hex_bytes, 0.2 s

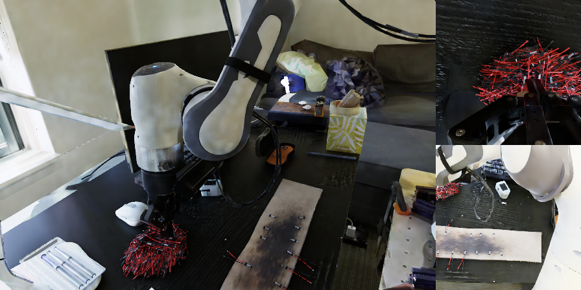R -130 442 501, -6 100 -1, -40 -3 -92, 4. Camera 497, -2 44 90, 100 5 0

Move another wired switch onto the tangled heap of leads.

8097FE8037FD7F67FAB53
